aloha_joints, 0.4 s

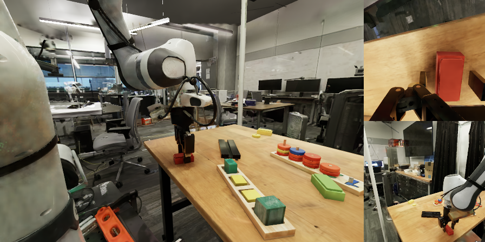R joints 2 -13 6 -164 2 152 30, 358 45 16, 0 0 -100, 42 91 0, 57. Camera 63 -300 237, 63 75 -21, 76 -65 -3
[0.038, -0.222, 0.099, -2.856, 0.043, 2.648, 0.524, 0.70]

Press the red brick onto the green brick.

[0.036, -0.219, 0.101, -2.853, 0.047, 2.648, 0.523, 0.21]
